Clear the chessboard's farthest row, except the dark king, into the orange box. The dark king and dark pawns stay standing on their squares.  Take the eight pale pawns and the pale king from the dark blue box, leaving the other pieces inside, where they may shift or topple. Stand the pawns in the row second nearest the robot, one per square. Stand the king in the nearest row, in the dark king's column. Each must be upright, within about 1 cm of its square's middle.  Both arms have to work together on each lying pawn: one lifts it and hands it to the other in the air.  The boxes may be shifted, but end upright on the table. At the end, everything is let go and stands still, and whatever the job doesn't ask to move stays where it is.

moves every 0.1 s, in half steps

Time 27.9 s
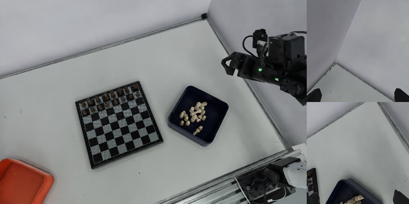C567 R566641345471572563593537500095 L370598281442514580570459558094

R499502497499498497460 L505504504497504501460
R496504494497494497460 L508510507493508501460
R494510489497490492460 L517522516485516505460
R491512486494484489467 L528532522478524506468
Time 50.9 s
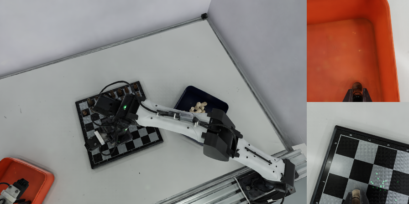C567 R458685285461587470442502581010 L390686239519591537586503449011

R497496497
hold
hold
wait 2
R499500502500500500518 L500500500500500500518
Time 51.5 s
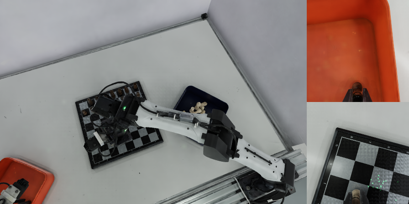C567 R457685285460587470442502581010 L390686239519591537586503449012

R499500502500500500518 L500500500500500500518
R500500500500500500516 L500500500500500500516
R502504501 L497498503
R504508500 L493496506
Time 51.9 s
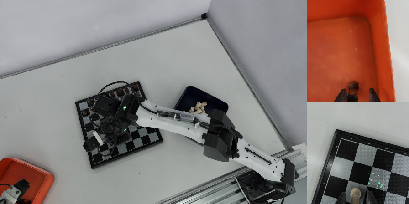C567 R457684285460586470442501581026 L391686238520591536586501449028

R504506500 L496496505
R504500501 L496492505
R506496502500500500500 L494486504
R507480503501500503500 L493472501
R509464504 L493460501
R518444509500502504500 L490440503
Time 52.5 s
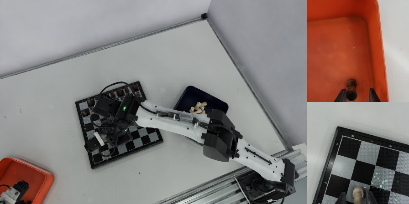C567 R458686285461587469442503581026 L391684237520591535586500450028

R523418513502504505500 L489428506
R538410517501512503500 L499430519
R550406520502520501500 L510438530
R566418529503530499500 L524452553498498499500
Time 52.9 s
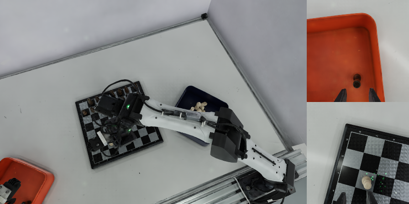C567 R464680284464588470445506583026 L391674240519591537586503449028

R573432538504536501500 L532462571
R546446536504528506500 L520476558498492499500
R544454537505530509500 L514486562497488501500
R545460539506534511500 L510488571500486504500
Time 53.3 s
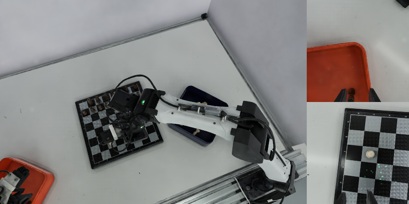C567 R474677287464590475457509590026 L398672247523591535585498448028

R562470533504534506500 L512486584501488507500
R562458540507538509500 L515484598505490509500
R553450545508538512500 L513484602506486507500
R558458543509538510500 L515486607508486507500
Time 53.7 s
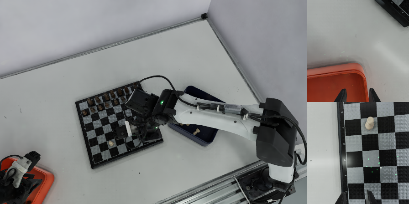C567 R487677290464591481473510596026 L404672258523592533586497449028

R564466540508538507500 L518486611508486507500
R567472542508540507500 L518486611510486508500
R568474540507540505500 L518484611510486508500
R568472540507540505494 L520484611510488508500
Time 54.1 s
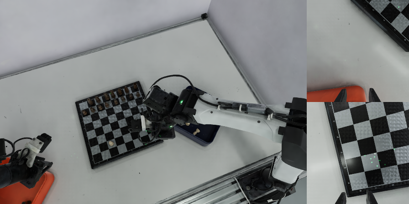C567 R499677293464592488491509599026 L409672271522592533587497451028

R568472540509540506494 L522484612510488508500
R571476539507538505500 L524486613508488507500
R573478538507538503500 L525486611509488506500
R573480538507538503500 L525486609509488506500
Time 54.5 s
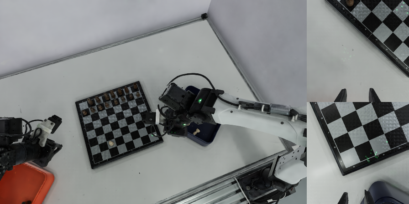C567 R510676297465593495509509599021 L415671285521592534588498452028

R574484536507538503500 L527488605509488506500
R577484535507538503500 L528488602506490507500
R577484535507540503500 L531490601506490507500
R577486535508538501500 L530490598504490506500
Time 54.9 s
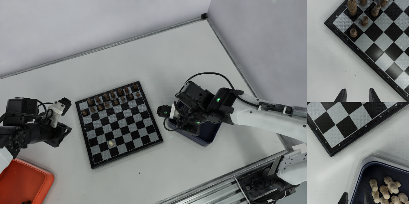C567 R522676301467594502526508596021 L421670300520591537589499454028

R579488534506538500500 L529492595504490506500
R581490534507540499500 L529494594502490505500
R582492533505538498500 L527494588502490505500
R585496530505538498500 L528498582501490507500
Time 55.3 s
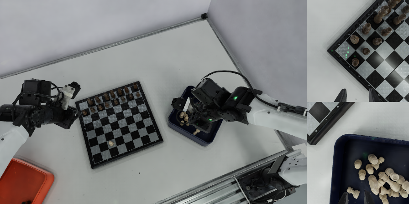C567 R534676306469595508543506590021 L427670314520590538590499456028

R583498524503536497500 L524498570501492507500
R578502520504532495500 L519500559500492506500
R564504517504528495500 L513502548500492506500
R555506513504522495500 L506502539500492506500
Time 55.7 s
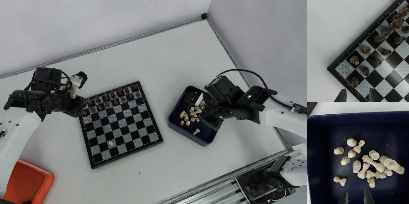C567 R544676309473595513557505582021 L431670322519591538590499457028

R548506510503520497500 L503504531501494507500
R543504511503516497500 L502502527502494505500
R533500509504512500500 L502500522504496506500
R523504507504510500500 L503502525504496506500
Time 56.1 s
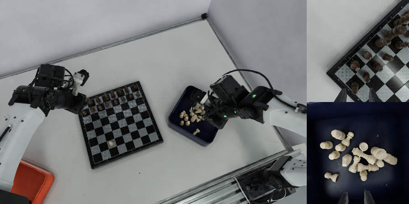C567 R548678310476596514562504578021 L432671324518591537591499458028

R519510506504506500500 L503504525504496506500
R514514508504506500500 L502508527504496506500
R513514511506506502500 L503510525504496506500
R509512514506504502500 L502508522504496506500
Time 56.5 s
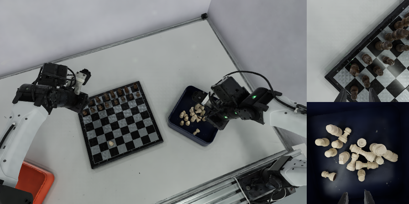C567 R550679310476596514563504577021 L433673326518591536591498458028

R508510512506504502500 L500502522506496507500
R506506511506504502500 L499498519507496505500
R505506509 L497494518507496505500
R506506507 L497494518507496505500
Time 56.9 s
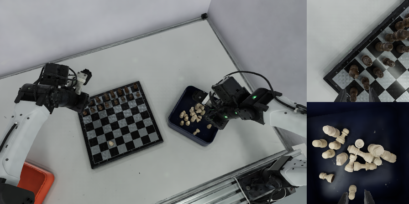C567 R550680310476596515564504577021 L433674326518592536591498458028

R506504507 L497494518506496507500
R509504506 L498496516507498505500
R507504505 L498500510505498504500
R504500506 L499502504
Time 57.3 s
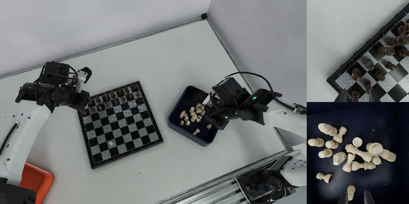C567 R551681311476596516564504576021 L433673328516591538591501459028

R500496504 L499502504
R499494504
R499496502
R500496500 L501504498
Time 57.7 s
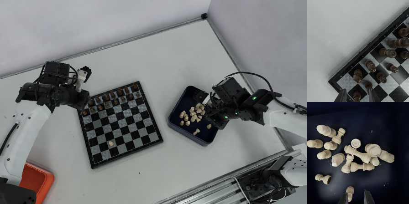C567 R551681311476596517565503576021 L433673329515591540592502460028

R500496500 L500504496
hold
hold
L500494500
